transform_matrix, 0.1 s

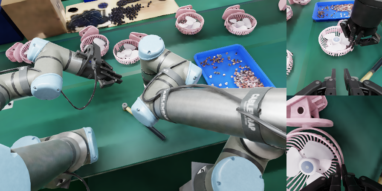R 334 -56 78, 10 -2 -100, -94 32 -10, 6. L 348 93 154, 22 -67 -71, -95 -31 0, 19. Camera -76 -102 738, 51 12 -85, 12 -99 -7
right matrix: -0.316 -0.944 0.095 0.334 -0.949 0.315 -0.020 -0.056 -0.011 -0.097 -0.995 0.078; gripper: 0.006
left matrix: 0.215 -0.952 0.217 0.348 -0.673 -0.306 -0.673 0.093 0.708 -0.001 -0.707 0.154; gripper: 0.019

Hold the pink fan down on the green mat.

right matrix: -0.498 -0.863 0.085 0.340 -0.867 0.495 -0.048 -0.042 -0.001 -0.098 -0.995 0.077; gripper: 0.000
left matrix: 0.216 -0.952 0.216 0.348 -0.673 -0.306 -0.673 0.093 0.707 0.000 -0.707 0.154; gripper: 0.020
